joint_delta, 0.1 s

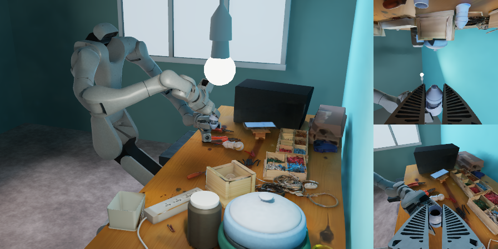R joints -31 -52 -45 -105 46 -47 54, 533 16 256, 10 81 -57, 98 -19 -10, 32. L joints 70 47 53 -82 125 43 33, 533 14 203, 52 -82 25, 84 54 0, 41. Camera 1074 -1590 828, -36 87 -34, 92 39 0

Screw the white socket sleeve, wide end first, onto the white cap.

R485493506498502518498494 L500500500500500500500485
